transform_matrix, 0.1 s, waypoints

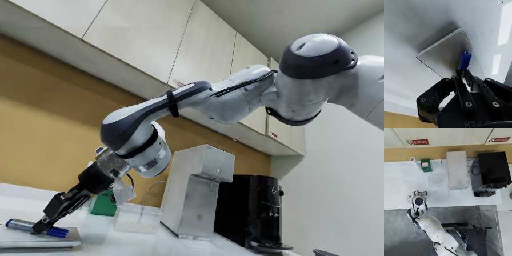R 601 511 42, 20 46 -86, -92 39 0, 17. Camera 79 459 182, 83 -42 37, -51 -83 21
matrix: -0.337 -0.921 0.196 0.601 -0.796 0.390 0.463 0.511 -0.503 0.000 -0.865 0.042; gripper: 0.017

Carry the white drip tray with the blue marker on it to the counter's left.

matrix: -0.341 -0.919 0.199 0.599 -0.796 0.395 0.458 0.504 -0.500 -0.003 -0.866 0.063; gripper: 0.044
